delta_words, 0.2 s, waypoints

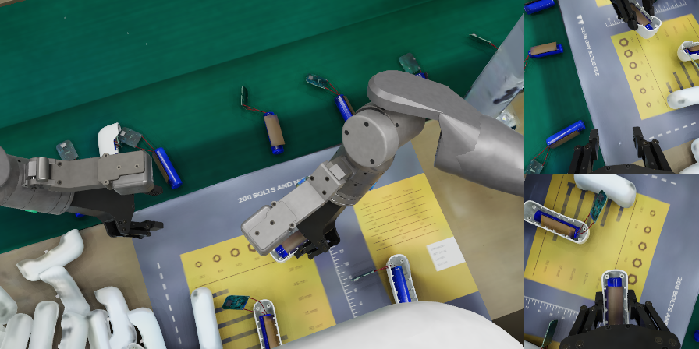R 43 821 171, -34 90 -28, -63 0 78, 28. L -148 799 212, 64 77 5, 8 0 -100, 42. Camera 889, 0 95 31, 100 0 0

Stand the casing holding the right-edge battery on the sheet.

R right 10 near 20 tipaway 1 ccw 13 close 28 L right 0 tipaway 0 close 1
